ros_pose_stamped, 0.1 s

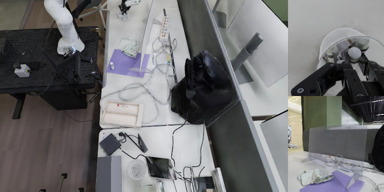R 411 425 63, -24 0 -97, -84 -50 21, 22. Camera 507 -1047 1150, 3 45 -89, 100 -7 0
pose: {position: {x: 0.4113, y: 0.4249, z: 0.0629}, orientation: {x: 0.861, y: -0.494, z: -0.107, w: 0.061}}
gripper: {position: 0.0219}

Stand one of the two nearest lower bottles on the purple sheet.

pose: {position: {x: 0.4119, y: 0.4127, z: 0.1209}, orientation: {x: 0.860, y: -0.494, z: -0.107, w: 0.062}}
gripper: {position: 0.0000}
